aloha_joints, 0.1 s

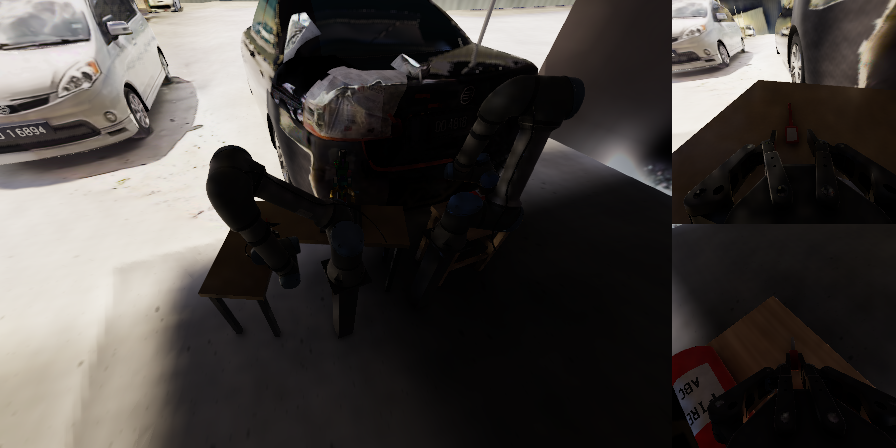R joints -123 -105 -147 -24 59 100, 115 -644 568, -35 -38 -85, -74 67 0, 13. L joints -6 -139 -146 14 28 -268, 401 523 538, 88 -11 -47, -14 -99 -2, 49. Camera -509 482 1448, 66 -24 -71, -35 -94 0
[-0.112, -2.433, -2.544, 0.239, 0.484, -4.672, 0.56, -2.144, -1.828, -2.560, -0.422, 1.029, 1.745, 0.15]

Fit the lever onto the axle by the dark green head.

[-0.133, -2.462, -2.532, 0.291, 0.483, -4.714, 0.56, -2.144, -1.828, -2.560, -0.422, 1.029, 1.745, 0.00]
